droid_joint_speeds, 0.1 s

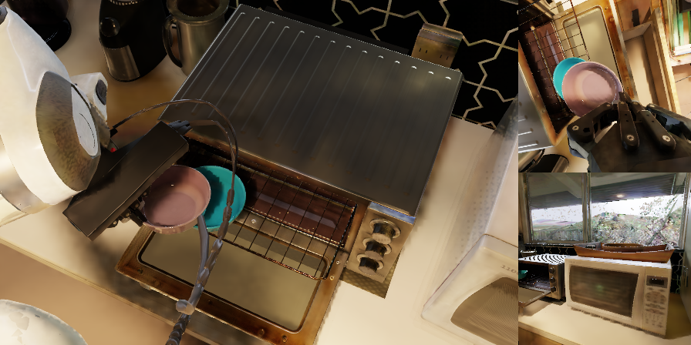R joints 37 -15 12 -122 -10 104 -27, 319 -343 507, -18 -12 -98, 20 97 -16, 4. Camera 0 -143 1145, 28 -46 -84, -85 -52 0

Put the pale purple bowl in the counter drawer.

[0.01, 0.02, 0.04, 0.04, 0.03, -0.06, 0.16, 1.00]
